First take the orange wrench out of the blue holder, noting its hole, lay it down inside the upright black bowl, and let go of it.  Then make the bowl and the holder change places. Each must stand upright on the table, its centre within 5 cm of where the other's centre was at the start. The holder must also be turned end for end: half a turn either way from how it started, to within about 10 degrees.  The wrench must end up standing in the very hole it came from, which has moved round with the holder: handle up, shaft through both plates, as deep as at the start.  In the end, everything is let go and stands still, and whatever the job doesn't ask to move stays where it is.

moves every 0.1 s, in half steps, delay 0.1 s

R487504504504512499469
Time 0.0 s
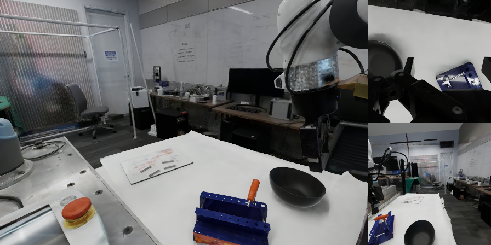C520 R574560335525596488433508426088e646448276

R475508509510526496469
R446514517520552491472
R422520527530574487482
R401524537535590481492
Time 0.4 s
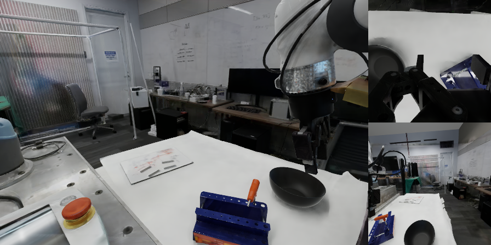C520 R571561335524596490422513438062e644449277

R391528544537598477500
R384532549535602473500
R383532550531606469500
R384532549527608462500
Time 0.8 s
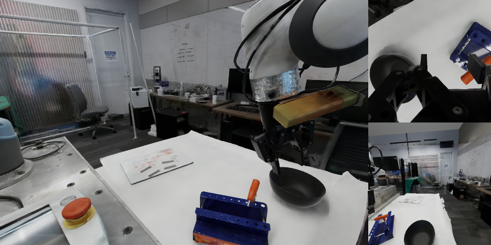C520 R557565339529596494405528485058e632452287

R383530550524608459500
R388528547520600457500
R397526547517592460500
R417520541513570467500
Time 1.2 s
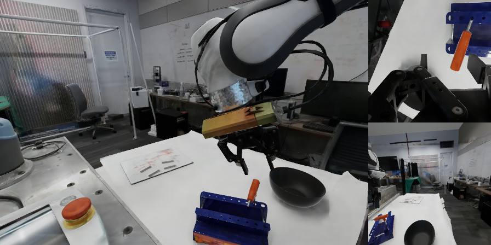C520 R543569343540591486417542537058e615462300

R434514533508554475500
R455504520503534483500
R469494509500520489500
R479488502497512494500
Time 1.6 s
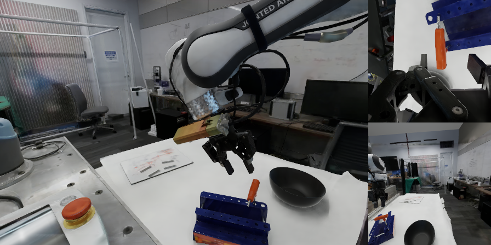C520 R535573348546586481435548559058e603474308

R486486497497506497500
R490486496497506497500
R493488496
R494492497
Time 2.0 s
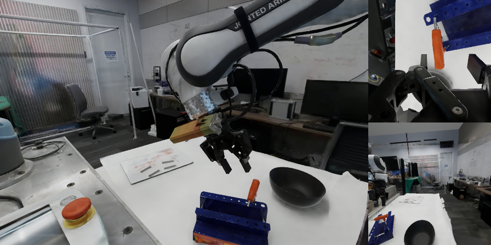C520 R533572348547586479437549560058e601476309

R496496499
hold
hold
hold
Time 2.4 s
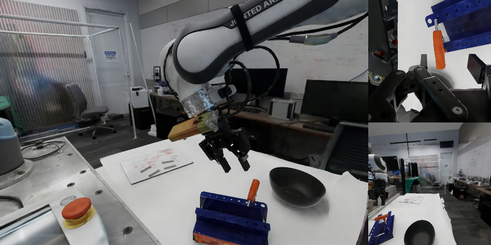C520 R533572348547585478439550561058e600477309

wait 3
R508512494499492501500
R517524491499486501500
R532548484497476503500
R547570479497468503500
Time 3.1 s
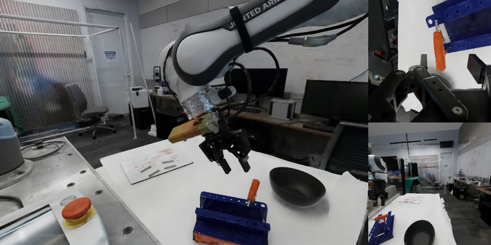C520 R533573347548585477438551559058e600477309

R547560484499472504500
R554558488503478503500
R555554490504482504500
R554546494504486504500
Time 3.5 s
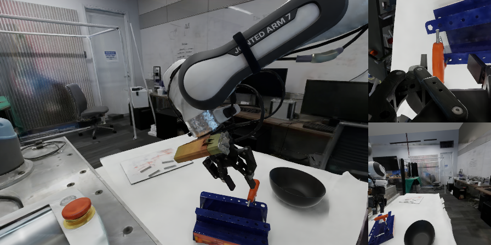C520 R537584344550584479433553553058e600477309

R551538497504488504500
R542520503504490504500
R533506507506490503500
R525496508506490503500
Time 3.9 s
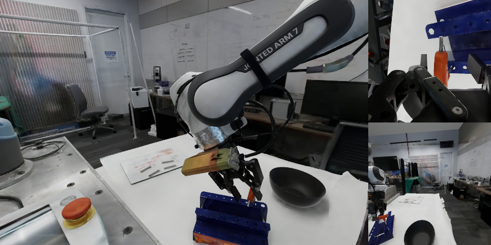C520 R541590342550584479433553552058e601475308

R521494507504490504500
R520494508504490504500
R520496508504490504500
R521498504503492503460
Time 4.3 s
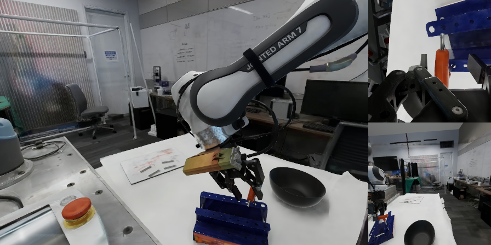C520 R541589343549585481431551551058e602474308

R518500499501494501460
R513504493500496500460
R507506493499498499460
R501504496499500499465
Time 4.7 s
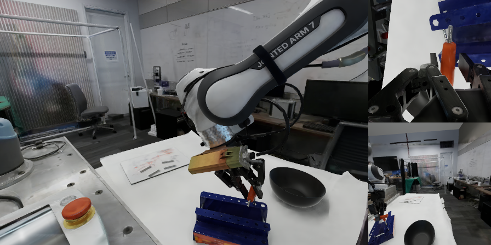C520 R544589343549586484429550550030e604472307

R497504500499500499475
R496502501500500500481
R496502501500500500481
R496502501500500500481
R496502501
R496502501
R496502501
R496502501
R497494503497500503490
R500486503496500507490
R500476503494500509490
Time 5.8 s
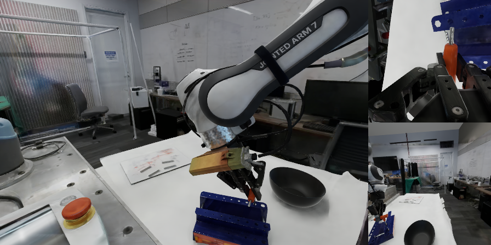C520 R544589343549586484429550549019e605472307

R501466501494502509490
R501456496496502507490
R501448490496502507490
R501438484496504504490
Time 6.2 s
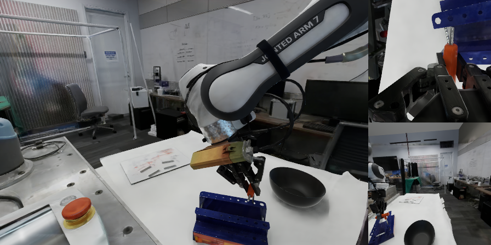C520 R544586345547587484427549548019e606471307

R504432482494504503490
R506422480493504501490
R504416479494504500490
R503412480494504500490
